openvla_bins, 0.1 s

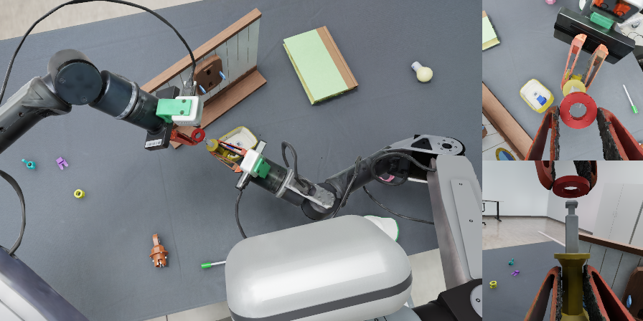R -44 -21 773, -88 -48 2, 48 -88 8, 14. L -90 -50 707, 63 29 72, -13 95 -28, 27. Camera 1029, 0 -27 -96

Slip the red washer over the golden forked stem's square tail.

128 128 128 128 128 128 0 129 128 129 128 128 128 20
